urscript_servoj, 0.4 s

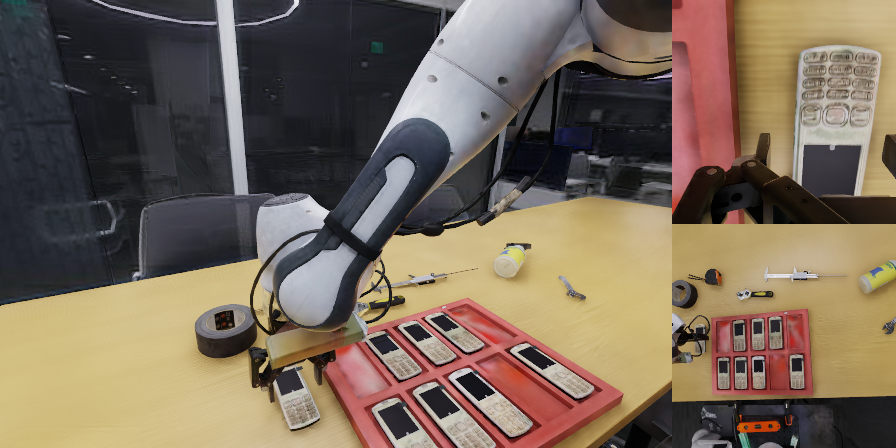R joints 22 34 11 -114 -15 147 43, 506 331 17, -1 -1 -100, 0 100 -1, 79. Camera 67 458 473, 86 -40 -31, -42 -91 0
servoj([0.3754, 0.5977, 0.1927, -1.9937, -0.2690, 2.5725, 0.7563])
rq_move(17)

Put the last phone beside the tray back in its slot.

servoj([0.3756, 0.5940, 0.1967, -1.9994, -0.2647, 2.5874, 0.7544])
rq_move(16)
